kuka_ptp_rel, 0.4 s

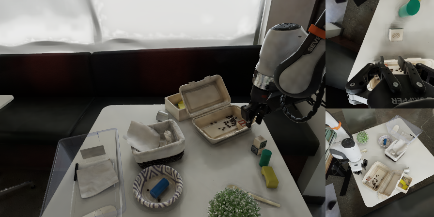R joints -40 19 13 -145 -23 170 22, 436 -188 87, 9 -5 -99, 48 88 0, 42. Camera 275 467 581, 56 -61 -56, -77 -64 -8

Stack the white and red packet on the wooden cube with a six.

PTP_REL {A1 1.28, A2 3.29, A3 -1.91, A4 3.75, A5 -0.48, A6 0.72, A7 -0.09}
